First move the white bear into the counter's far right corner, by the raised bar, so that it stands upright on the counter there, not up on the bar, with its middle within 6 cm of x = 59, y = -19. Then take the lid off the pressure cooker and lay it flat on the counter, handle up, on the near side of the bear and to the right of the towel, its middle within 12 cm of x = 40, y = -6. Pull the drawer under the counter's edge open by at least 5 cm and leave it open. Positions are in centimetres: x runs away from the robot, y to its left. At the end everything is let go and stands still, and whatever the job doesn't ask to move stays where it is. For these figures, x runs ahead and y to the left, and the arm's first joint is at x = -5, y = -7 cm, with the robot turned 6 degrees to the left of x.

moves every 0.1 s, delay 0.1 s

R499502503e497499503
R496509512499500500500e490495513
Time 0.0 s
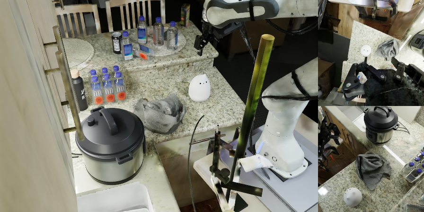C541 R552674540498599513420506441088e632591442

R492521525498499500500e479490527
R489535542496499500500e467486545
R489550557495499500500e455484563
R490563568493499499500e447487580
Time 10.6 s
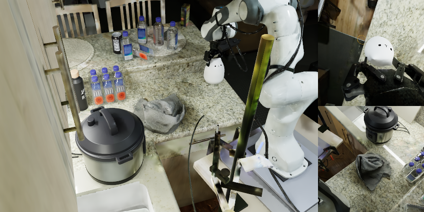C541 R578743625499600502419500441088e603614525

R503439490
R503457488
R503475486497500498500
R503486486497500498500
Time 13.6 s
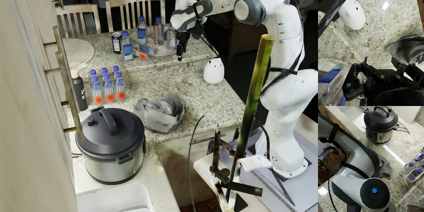C541 R523720600500600500479500402088e590608512

R380469399496431500500e470502479
R409475420497448500500e476502484
R410471406497445500500e475502480
R414468393498438500500e475502478
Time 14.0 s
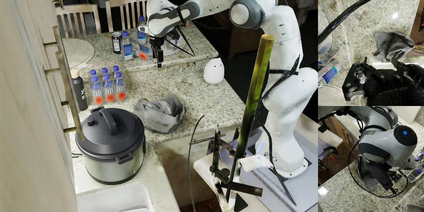C541 R493713575501600499531498405088e582607506

R439475420498452500500e483502485
R434470400498447500500e480502479
R437466385498441500500e479502475
R455473412498453500500e484503482
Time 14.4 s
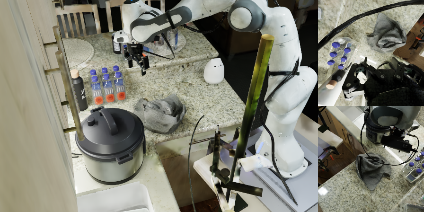C541 R470705544501600499575499434088e576607499

R456469398498450500500e483503478
R462466390498446499500e484503476
R466462377499442500500e484503472
R471460373499443500500e485503471
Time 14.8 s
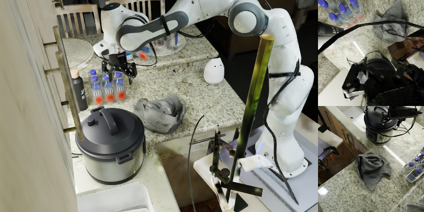C541 R455695510501600500598499481088e571607490

R481464384499448500500e487503473
R489469407499455499500e490503479
R495476434498465499500e492504486
R497483461498475499500e494504493
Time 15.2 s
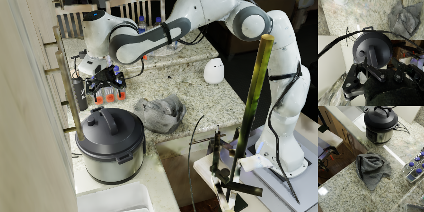C541 R449684469499600502594500534088e568606480

R498491484497485499500e495504500
R498496498497491498500
R499498503497494498500
R499498503497495498500
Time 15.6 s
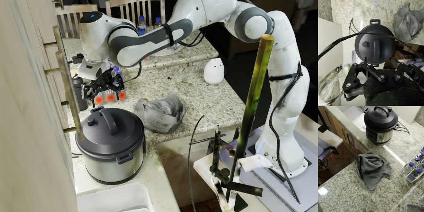C541 R448682464499600502590500543088e568606478

R499498502497496499500
R499498501497496499500
R499499500497497499500
R499499499498498499500
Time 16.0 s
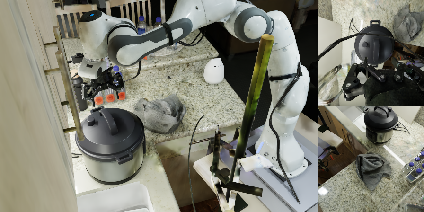C541 R448682466499600502589500545088e567607479

R499500497
R500500497
R500500497
hold
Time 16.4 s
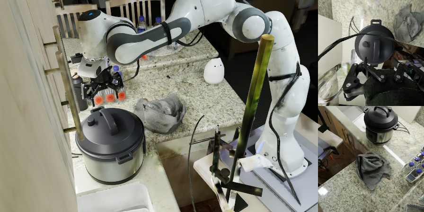C541 R448682465500600500588500547088e567607479

hold
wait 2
R500513500499500500492
R500526501499500500492
R499539502500500500488
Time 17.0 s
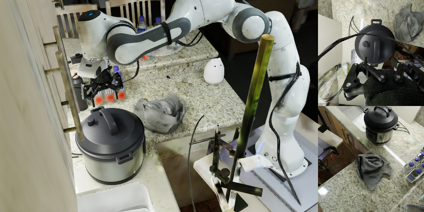C541 R448683465501600500588499547080e566608480

R498547502500500501495
R497546503501500501495
R498542505
R498533506502500503500
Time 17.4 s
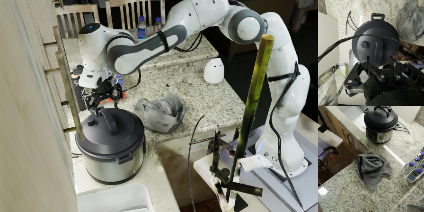C541 R448695464503600497588499547074e564610481

R498526506503500503500
R498518506503500503500
R499513506504500503500
R498507506504500503495
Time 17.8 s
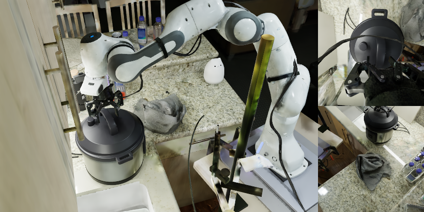C541 R448702464503600496588499547074e563612482

R498503506504500503495
R498502506504501503460
R498502506504501503460
R498502506504501503460
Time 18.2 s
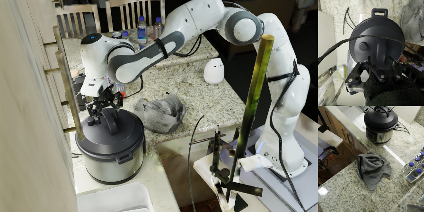C541 R448702464503600496588499548058e563612482

R498502506504501503460
R498502506504501503460
R500502505503501502460
R500501503502501502469
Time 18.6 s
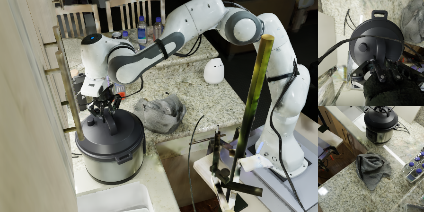C541 R447703465502600498588499548030e563612482

R500501503502501502470
R501501503502501501470
R501501503501501501470
R501501502
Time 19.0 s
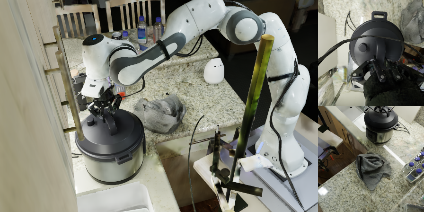C541 R447703465500600499588500548029e563611482

R501501502
R501501502
hold
R501484502
R501468502
R501455501
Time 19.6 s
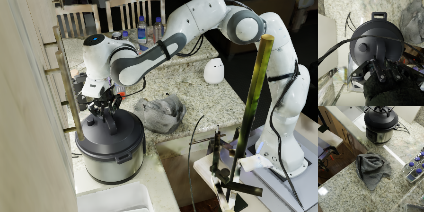C541 R447703466499600500588501547029e564610482

R501442499
R499445498
R499453495
R499465491497498500490
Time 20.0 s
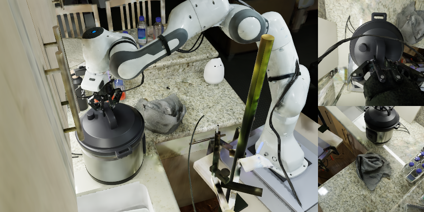C541 R448696468500600502589499546029e565609481

R499473489497498499490
R499476488496498499490
R498476488496498499490
R497478489496498500490
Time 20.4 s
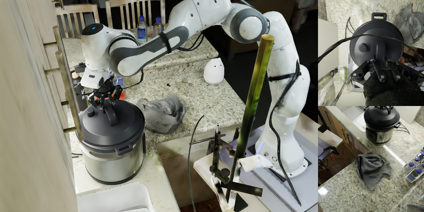C541 R448693468500600503589498545029e566608481

R497483492497498500490
R498491496
R499498499
R500502501
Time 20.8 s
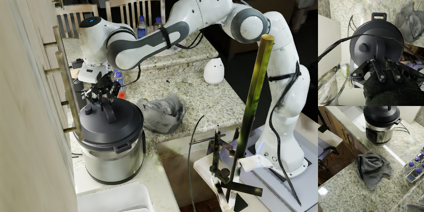C541 R447687466500600500588500547029e566608480

R500504501
R500504501
R499503501
R499503501
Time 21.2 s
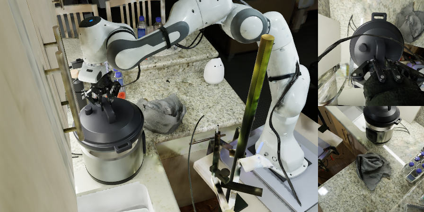C541 R448688466501600500588499547029e566608480

hold
hold
hold
hold
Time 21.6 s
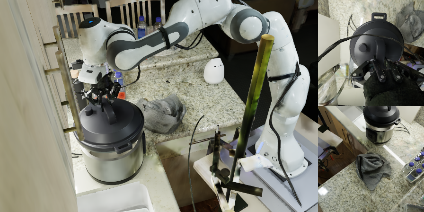C541 R448688466501600499588499547029e566608481

hold
R510499511500503501490
R521500521500506501490
R524500523500507501490
R534499529502508501490
R540499530502509501490
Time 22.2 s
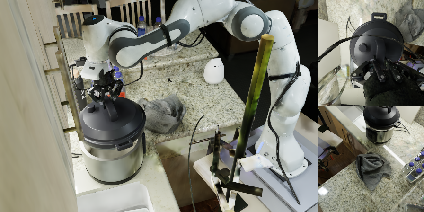C541 R451689472501600498591500542029e569606482

R545499531502510501490
R539499523503508501490
R540499524503508501490
R541500525503509501490
